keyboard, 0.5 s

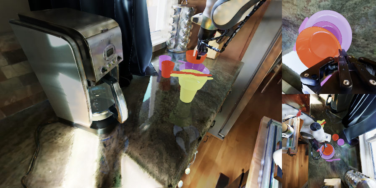R 324 290 722, 5 97 23, -12 24 -96, 2. Camera 420, 1 61 79, 100 -2 0

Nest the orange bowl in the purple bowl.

> d7 f35 w1 x2
